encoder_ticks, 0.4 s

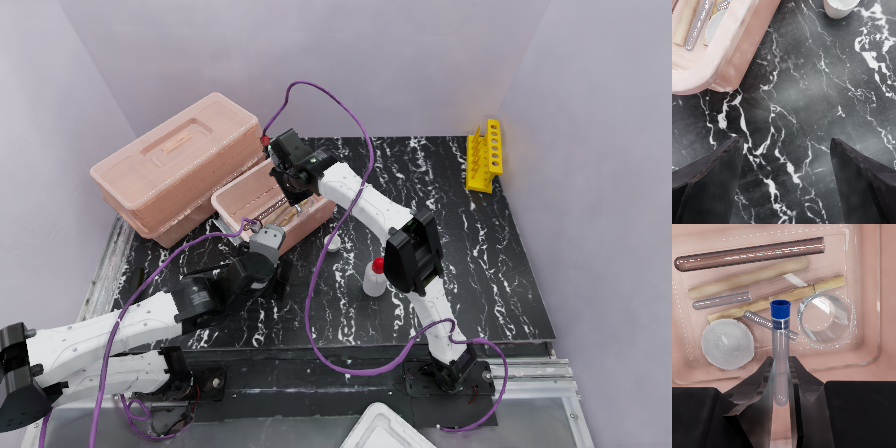R joints 42 128 124 -50 4 6, 413 57 147, 49 34 -80, 58 -81 1, 10. L joints -59 60 41 -23 -29 -23, 208 92 141, 75 -32 -58, -39 -92 0, 66. Camera -153 -28 897, 54 -3 -84, -2 -100 2
2530,3503,3464,1480,2095,2111,10,1374,2726,2513,1790,1717,1782,66

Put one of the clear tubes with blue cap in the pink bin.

2544,3552,3399,1600,2069,2079,0,1374,2726,2513,1790,1718,1782,66
